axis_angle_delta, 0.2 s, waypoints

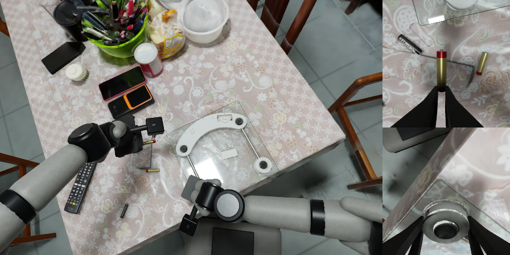R 281 120 18, 3 -1 -100, 31 95 0, 48. L 403 320 97, 4 -15 -99, -95 -31 1, 8. Camera 240 70 809, 29 14 -95, 11 -99 -11

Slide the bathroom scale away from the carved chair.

right position: -2.1 1.0 0.0; rotation: 0.04 0.72 0.69 1.5; gripper: 0.4
left position: 0.0 0.0 0.0; gripper: 0.2
